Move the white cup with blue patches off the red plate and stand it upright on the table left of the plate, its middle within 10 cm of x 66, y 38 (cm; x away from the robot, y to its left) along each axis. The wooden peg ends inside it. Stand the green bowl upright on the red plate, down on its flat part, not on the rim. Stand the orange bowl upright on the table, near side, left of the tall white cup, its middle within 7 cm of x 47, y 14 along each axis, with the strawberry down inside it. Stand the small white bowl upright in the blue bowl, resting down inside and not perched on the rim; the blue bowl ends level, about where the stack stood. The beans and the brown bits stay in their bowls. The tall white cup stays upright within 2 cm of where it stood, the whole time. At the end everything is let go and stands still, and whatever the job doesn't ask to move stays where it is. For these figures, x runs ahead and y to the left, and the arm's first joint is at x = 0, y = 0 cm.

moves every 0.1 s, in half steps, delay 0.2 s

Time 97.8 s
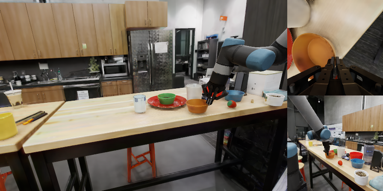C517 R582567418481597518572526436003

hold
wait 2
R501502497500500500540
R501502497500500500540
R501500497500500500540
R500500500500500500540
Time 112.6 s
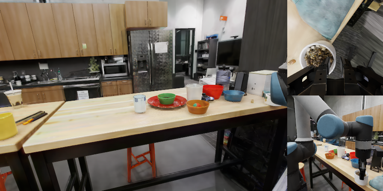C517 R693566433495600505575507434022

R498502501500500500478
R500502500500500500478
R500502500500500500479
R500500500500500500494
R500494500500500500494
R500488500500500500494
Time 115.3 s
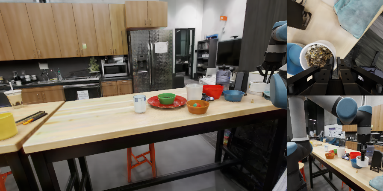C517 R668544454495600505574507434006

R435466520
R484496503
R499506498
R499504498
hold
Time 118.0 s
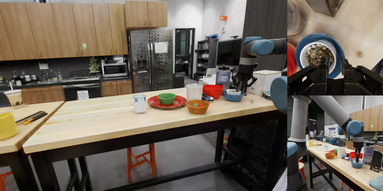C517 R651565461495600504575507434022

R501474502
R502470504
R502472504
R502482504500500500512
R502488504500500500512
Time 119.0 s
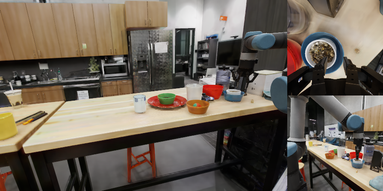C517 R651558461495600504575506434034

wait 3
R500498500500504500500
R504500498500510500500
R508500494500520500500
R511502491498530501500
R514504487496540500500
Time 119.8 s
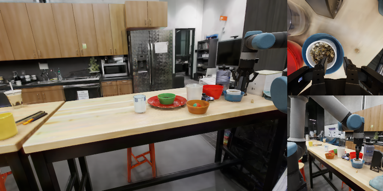C517 R652557461495600504571507430034

R517506484496548500500
R520506480496554500500
R521506478496558500500
R522506477496560500500
R522506477495562498500
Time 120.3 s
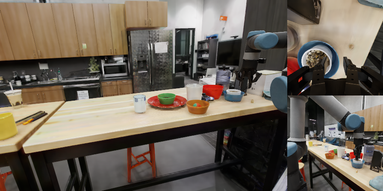C517 R655558458497600503540505408034

R522506477496562500500
R521506478496560500500
R518508477496556500500
R515506480497552497500
R513506481497546499500
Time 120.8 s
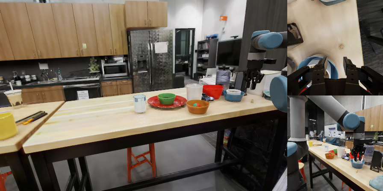C517 R660558454499600502493502400034

R512506484497538499500
R510506487498528501500
R505506491497518499500
R501504493498508501500
R499504494
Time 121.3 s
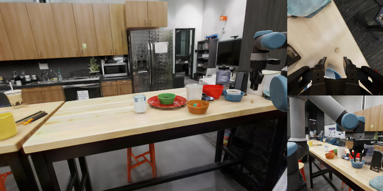C517 R663559451500600501466501406034

R498504496
R498504496
R498504496
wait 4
R503532501
R504592500
R503614497
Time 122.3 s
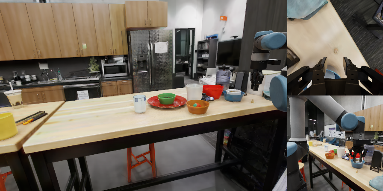C517 R663560450500600500465500406034

R499574494
R498522496
R500500500
hold
hold
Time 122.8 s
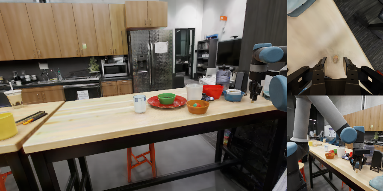C517 R663574450500600500465500406034

R500500500500500500466
R500500500500500500466
R500500500500500500468
R500500500500500500484
R500500500500500500489
R500500500500500500489
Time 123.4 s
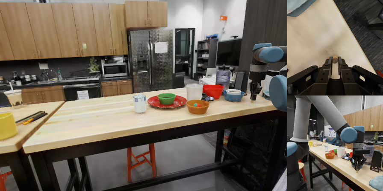C517 R663574450500600500465500406011

R500494500500500500489
R500488500
R500476500
R501470502
R502472504
R502484504
R502492504
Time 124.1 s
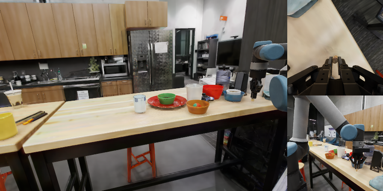C517 R663570450499600499465499406011

R501494502
R501496502
hold
hold
hold
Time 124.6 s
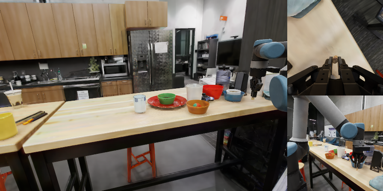C517 R663570450500600500465500406011

hold
R456472489
R359416454
R281368403
R340406421
R397440432
R463482471
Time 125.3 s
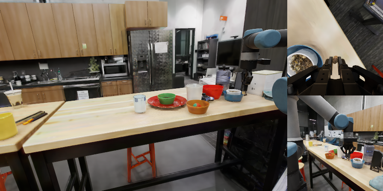C517 R635552438500600500465500406011

R472484477
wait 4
R494500505
R477492521
R450480544
R418470567
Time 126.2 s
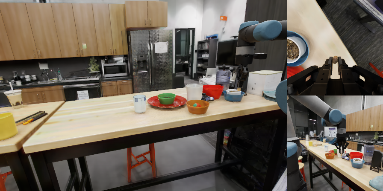C517 R629549435500600500465500406011

R385466582
R350466591
R316470589
R285476579
R257484559
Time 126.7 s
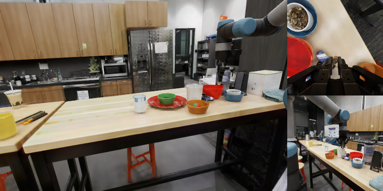C517 R601542453499600500465500406011

R234494533
R223504503
R225514472
R236522445
R258528424
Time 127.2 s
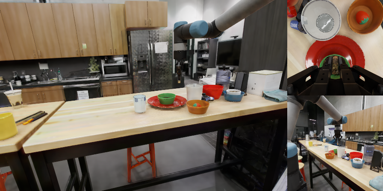C517 R542540459499600500465500406011

R289530415
R326528416
R371524428
R421518452
R466510478
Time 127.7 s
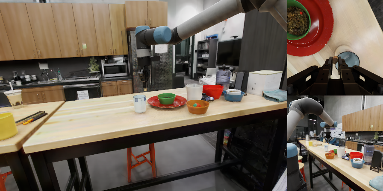C517 R496545442499600500465500406011

R491504495
hold
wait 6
R498534501
R499598503
R501622502
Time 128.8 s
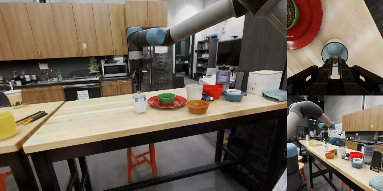C517 R492547439500600500465500406011

R502582499
R502526499
hold
hold
hold
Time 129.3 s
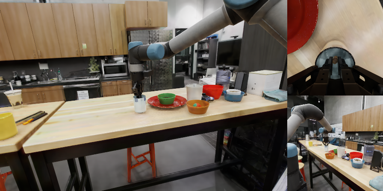C517 R492563439500600500465500406011

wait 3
R501500502500500500514
R501498502
hold
R500498500500500500496
R500486500
R500474500
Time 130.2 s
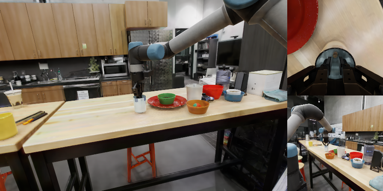C517 R492563439500600500465500406017

R500464500
R499468503
R497464503
R500500500
R500500500500500500500
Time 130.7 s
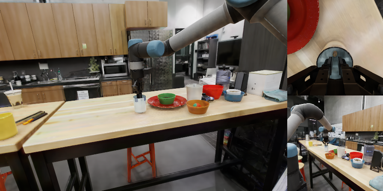C517 R492559439500600499465499406013

hold
R498488501
R498494501
R498494501
R498482501
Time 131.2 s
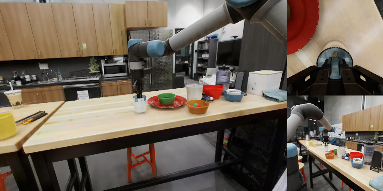C517 R492560439501600499465499406013

R498472501
R498462501
R498462501
R498460501
R498458501
R498456501
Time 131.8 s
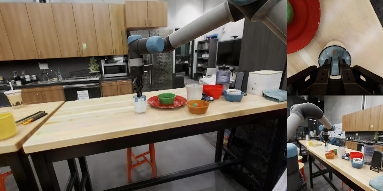C517 R492554439501600499465499406013

R498456501
R498456501501500502540
R498456501501500502540
R498456501501500502540
R499454503501500502540
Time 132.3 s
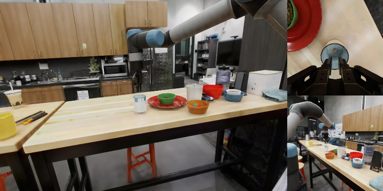C517 R492547439501600499465499406028

R499466503501500502540
R498478501501500502530
R498488501501500502517
R498488501
R498492501
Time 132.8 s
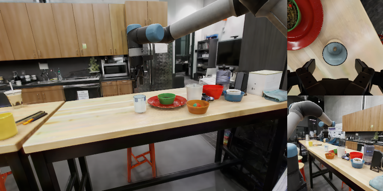C517 R492543439501600499465499406085

R498496501
hold
hold
hold
hold
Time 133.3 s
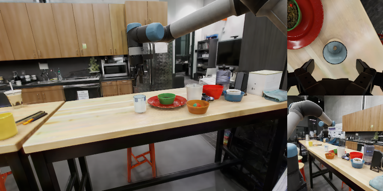C517 R492542439500600499465499406085

hold
hold
hold
hold
hold
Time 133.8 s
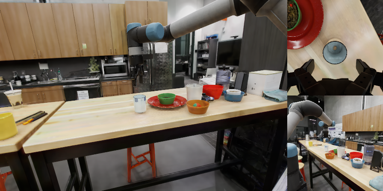C517 R492542439500600499465499406085

hold
hold
hold
hold
hold
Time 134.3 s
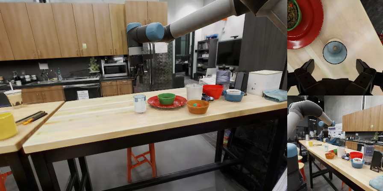C517 R492542439500600499465499406085

done
